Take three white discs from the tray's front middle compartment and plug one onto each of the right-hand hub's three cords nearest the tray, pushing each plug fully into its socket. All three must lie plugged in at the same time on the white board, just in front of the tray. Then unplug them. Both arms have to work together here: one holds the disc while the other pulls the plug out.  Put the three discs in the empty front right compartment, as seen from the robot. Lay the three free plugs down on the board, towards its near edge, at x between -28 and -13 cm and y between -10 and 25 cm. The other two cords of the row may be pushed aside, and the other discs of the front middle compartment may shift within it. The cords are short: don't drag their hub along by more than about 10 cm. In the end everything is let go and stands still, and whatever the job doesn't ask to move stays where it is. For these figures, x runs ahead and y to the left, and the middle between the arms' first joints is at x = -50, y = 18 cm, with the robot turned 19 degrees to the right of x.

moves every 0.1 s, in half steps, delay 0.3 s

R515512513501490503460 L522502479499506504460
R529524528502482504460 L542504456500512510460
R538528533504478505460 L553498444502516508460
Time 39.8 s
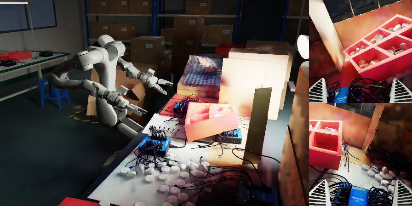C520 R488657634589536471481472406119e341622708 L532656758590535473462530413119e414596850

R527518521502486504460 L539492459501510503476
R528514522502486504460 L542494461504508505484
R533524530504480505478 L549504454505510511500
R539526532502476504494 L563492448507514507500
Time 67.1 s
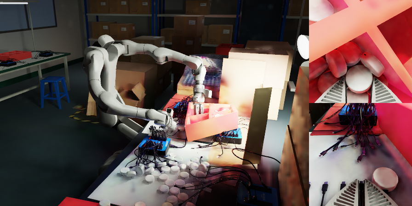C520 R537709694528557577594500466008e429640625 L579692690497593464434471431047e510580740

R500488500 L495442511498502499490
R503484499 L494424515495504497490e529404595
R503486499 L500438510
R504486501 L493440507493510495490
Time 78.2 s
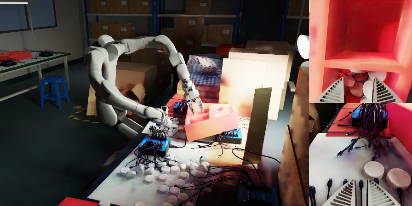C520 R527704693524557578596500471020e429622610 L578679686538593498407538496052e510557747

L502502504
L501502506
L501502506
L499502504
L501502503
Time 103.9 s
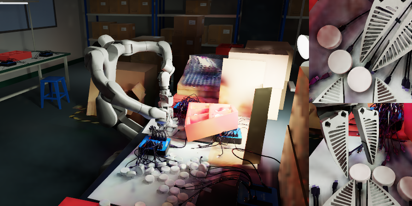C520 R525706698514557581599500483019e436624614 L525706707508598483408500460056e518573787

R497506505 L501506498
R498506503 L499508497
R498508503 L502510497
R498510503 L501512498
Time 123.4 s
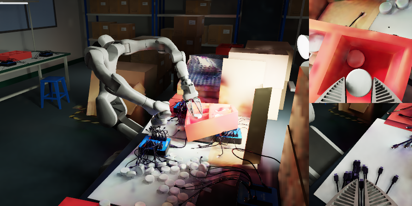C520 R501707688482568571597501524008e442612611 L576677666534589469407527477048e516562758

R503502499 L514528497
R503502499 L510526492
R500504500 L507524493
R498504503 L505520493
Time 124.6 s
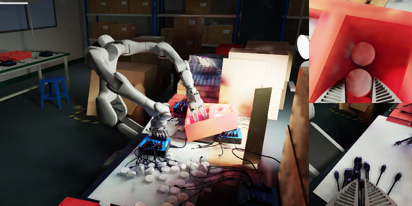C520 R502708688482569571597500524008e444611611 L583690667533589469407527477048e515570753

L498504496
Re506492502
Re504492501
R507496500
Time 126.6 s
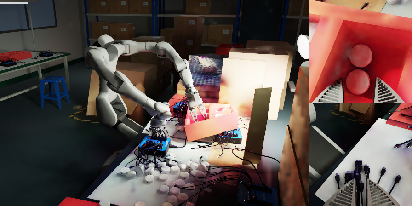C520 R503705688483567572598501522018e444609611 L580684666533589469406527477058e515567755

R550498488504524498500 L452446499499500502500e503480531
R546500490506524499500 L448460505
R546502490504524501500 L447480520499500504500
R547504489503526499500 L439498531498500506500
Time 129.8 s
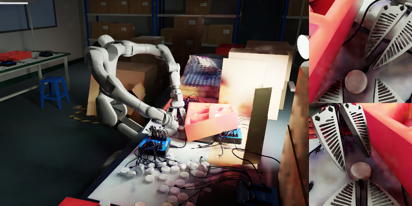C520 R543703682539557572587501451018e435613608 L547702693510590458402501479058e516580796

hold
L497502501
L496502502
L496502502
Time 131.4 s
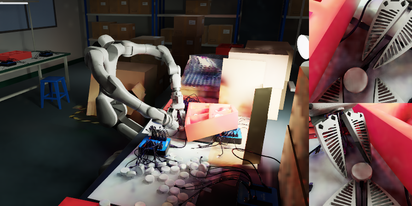C520 R544705684539557572588501452018e436614609 L547706694508590457402499481058e516582796

R504504505 L502508497
R505504503 L505508496
R503506502 L505510496
R503502502 L502508497
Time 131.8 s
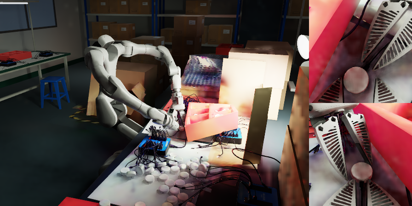C520 R544706685539558572587501452018e437615609 L546708693508590457402499481058e517583795

R505504503 L503504499
R505506503 L503500499
R503504502 L504500498
L506500499
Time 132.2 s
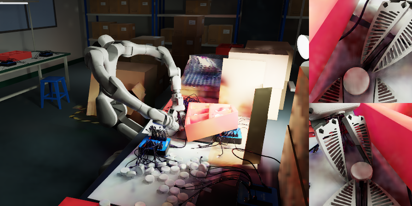C520 R544707685539558572587502452018e437616610 L547710693508590457402499481058e517583794

L503500499
hold
hold
hold
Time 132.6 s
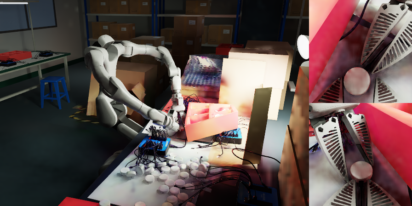C520 R544708685539558572587502451018e438616610 L547710693508590457402500481058e517584794

hold
R502500501499500497482 L502500501498500499460
R500500500499500497482 L500500500498500499460
R497502501500498500492 L500500500500500500460
R497502501500498500492 L500500500500500500460
R499500502500500500492 L502500501500500500460
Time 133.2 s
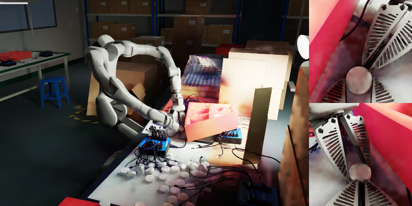C520 R545708686540557572587501451009e438616610 L547710693508590456402500481047e517584795

hold
hold
R495500497
R493500493
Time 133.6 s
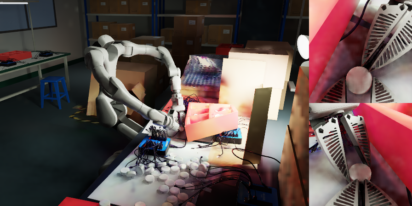C520 R545708685540557572587501451009e438617610 L547710693509590456402500481047e517584795

R492500487
R492502487
R492502487
R490502486 L502500504
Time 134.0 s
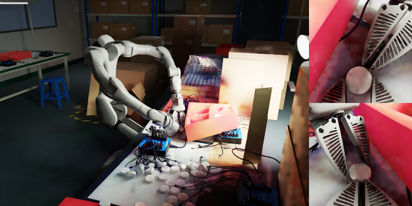C520 R545707685540557572587501451009e437616610 L547709692508589456402500481047e517584795

R489490485 L498474506
R489478485 L496450509500498500490
R482474490497494501492 L489434492497488501490
R476480496497488501492 L480432479496478499490
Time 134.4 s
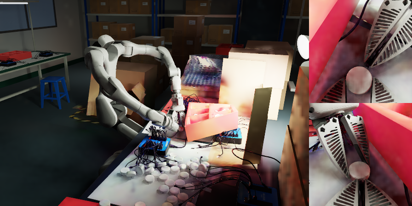C520 R543707683540557572587501451009e436615609 L546709694508590457402500481047e516583796

R475484497497488501492 L474442477498480499490
R471492504494486501492 L473446476498480499490
R460498511494480501492 L471440468496476499490e499508502
R463500511494480501492 L474446467496478499490e500510500
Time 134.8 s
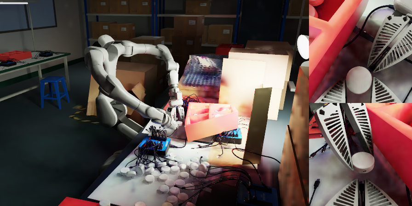C520 R539702682535558574590501456009e435613607 L543696691514589457405500469047e515580799

R461500514494478501493 L476460468497476501490
R455500520494476501493e505504503 L489448456496470499490
R468500514496482499493e502506504 L496456461496480499490
R464504514496482502493 L512460458494480498490
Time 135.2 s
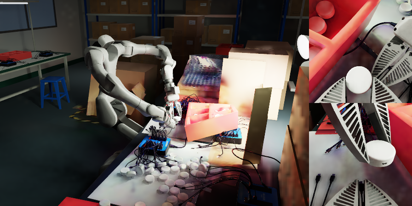C520 R531702685524561576595500469009e435611607 L540686686522588458412500452047e516580798

R454504514494478501493 L529458452494472498490
R466500513496482499493 L525466454496478499490e509472455
R468500514497482501493 L531472456496482499490e508464450
R461502517494480501493 L551464450494476498490
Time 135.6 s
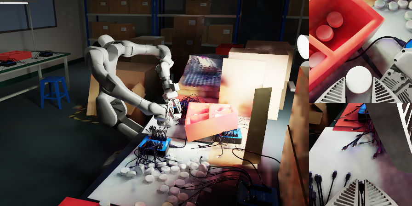C520 R524702688513563576599499483008e437611607 L542678678531587461422499437047e517578791

R464502514494480501493 L553466449494476498490
R463498515494480501493 L547472450496476499490
R463500515494478501493 L549472451496474499490e499466431
R463500515497478501493e510506507 L547472450494476498490e495456431
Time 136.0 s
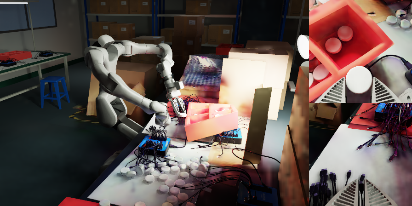C520 R517702691504565576600500496008e439610608 L550673670536586464433498426047e519574781

R466508513497482501493e509510508 L556470447493472495490
R468516512496484502493 L559478446492468497490
R478512507497490501493 L535488463497480498490
R491514503 L524516480497478498490e487486445
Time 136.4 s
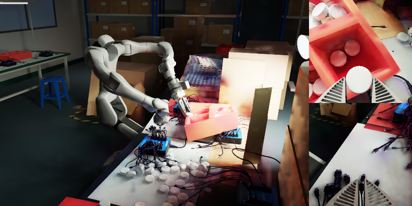C520 R510702694493567574600500509008e441610609 L561670662543585470448496415047e518569769

R496520499 L524542490494468498490e483498437
R497518498 L518552491492468497490
R497514498 L509550494494476498490
R496512499 L501556506497480501490
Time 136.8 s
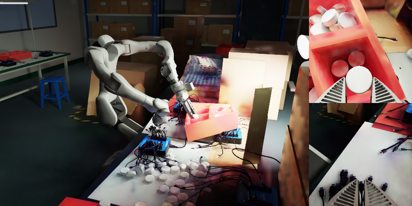C520 R508704695490568573599500513008e442611610 L568675659549584477466495406047e516568757

R496510499 L499540504497486501490e490508469
R497508498 L501530498499492502490
R497508498 L510518490
R497508498 L507520493498498499490
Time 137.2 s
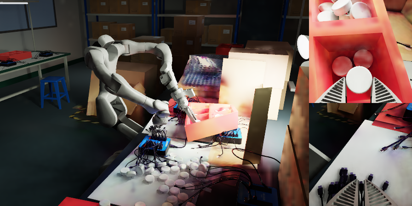C520 R507706696490568573599500513008e442612611 L569685660553583483479493402047e514572749

R497508498 L499524497e487492474
R497506498 L501512496497498501490e485480473
R497506498 L506494487
R497508498 L507498490
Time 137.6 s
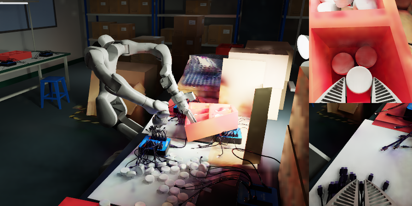C520 R507706695490568573599500513008e442613611 L570691660553583484481493402047e513573745

R497508498 L503506495
R498506499 L502510497e491498484
R498504499 L501512496e490498483
R498504499 L505502489
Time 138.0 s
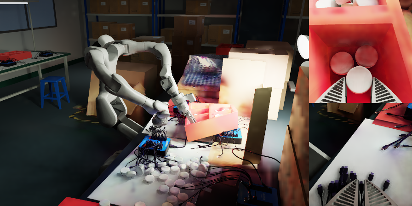C520 R507707695490568573599500514008e442613611 L572690658554582483482492402047e511571742

R498504499 L505500493
R498504499
L496504499
L496504499
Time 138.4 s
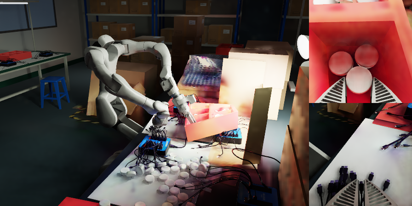C520 R507707695490568573599500514008e442613611 L573692658554582483482492402047e510571741

L497504498
hold
hold
hold
hold
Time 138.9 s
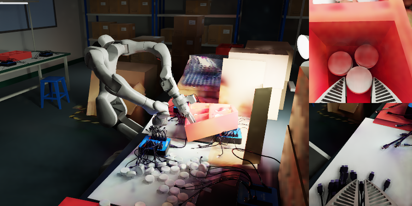C520 R507708695490568573599500514008e442613611 L572692658554582483482491402047e510571741

R500500500500500500514 L500500500500500500514
R500500500500500500512 L500500500500500500512
R500500500500500500510 L500500500500500500511
hold
hold
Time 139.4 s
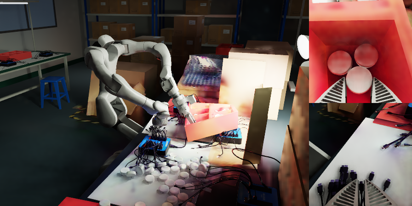C520 R507708695490568573599500514018e442613611 L572692658554583483482491402054e510572740

hold
hold
R500492500 L493480503
R499482497 L485462507
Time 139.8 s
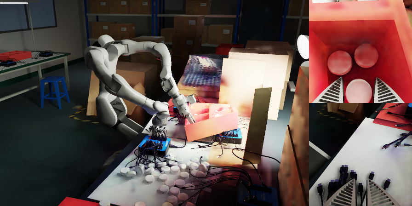C520 R507708695490568573599500514018e442613611 L572692658554583483482491402057e510571741

R501468491 L483438510
R504460483 L480426511
R508446471 L476416513
R510436458 L474410513
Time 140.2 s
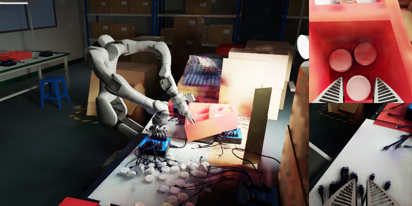C520 R507705695490568572599500514018e442611610 L569687659553583483481491402057e511567743

R514430451 L475406515
R515428450 L475404515
R513452470 L489438509
R508478491 L501474503e492476502
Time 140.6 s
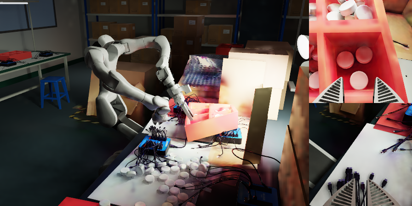C520 R507695688489568572599501515018e440607607 L562672661553583483481491402057e511557748

R503490502 L502494504e493490495
R503490502 L501492498
R504490501 L501494498
R504490501 L501496498
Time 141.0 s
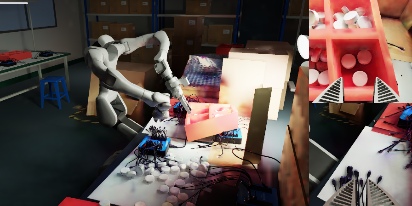C520 R508690684489569572599500514018e439604606 L560665663553583483482491402057e510550751

R503494499 L501496498
hold
hold
hold
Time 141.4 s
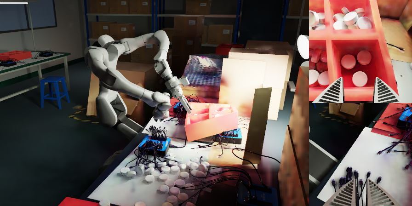C520 R508690684490568572599500514018e439604605 L560664663554583483482491402057e509550751

hold
hold
hold
hold
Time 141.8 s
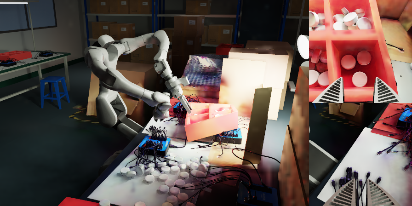C520 R509689684490568572599500514018e439604605 L561664663554583483482491402057e509550751

hold
hold
hold
hold
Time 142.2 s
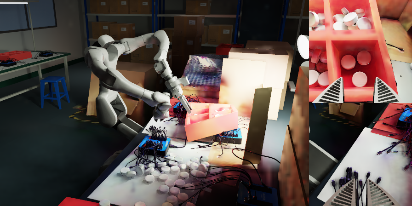C520 R509689684490568572599500514018e439604605 L561664663554583483482491402057e509550751

hold
hold
hold
hold
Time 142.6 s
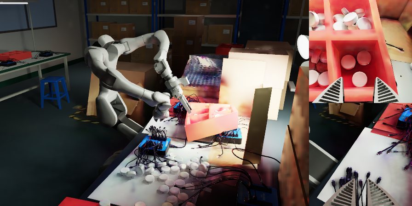C520 R509689684490568572599500514018e439604605 L561664663554583483482491402057e509550751

done
